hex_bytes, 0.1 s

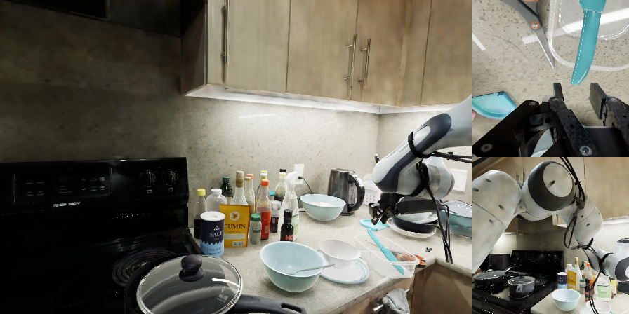R 540 319 819, -1 88 47, -99 7 -14, 34. Camera 442, 0 11 99, 100 -3 0

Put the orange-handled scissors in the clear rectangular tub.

8267A07D77A98567519CA
